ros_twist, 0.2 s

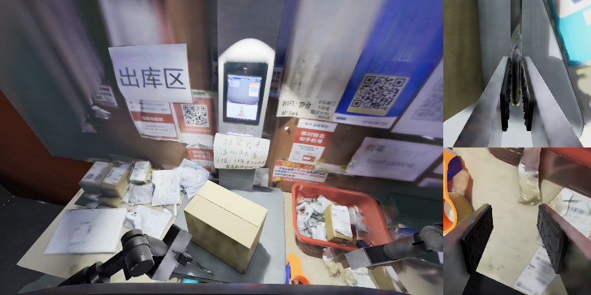R 328 -454 123, 14 18 -97, 19 -97 -15, 39. L 360 126 60, 16 -37 -91, -81 48 -34, 8. Base. Camera 61 1 924, 73 0 -68, 1 -100 0

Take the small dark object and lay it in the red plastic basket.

right_twist: {linear: {x: -0.089, y: 0.260, z: -0.016}, angular: {x: -0.38, y: -0.21, z: 1.05}}
right_gripper: {position: 0.037}
left_twist: {linear: {x: -0.015, y: -0.019, z: -0.007}, angular: {x: -0.02, y: -0.03, z: 0.00}}
left_gripper: {position: 0.000}
cmd_vel: {linear: {x: 0.000, y: 0.000}, angular: {z: 0.00}}
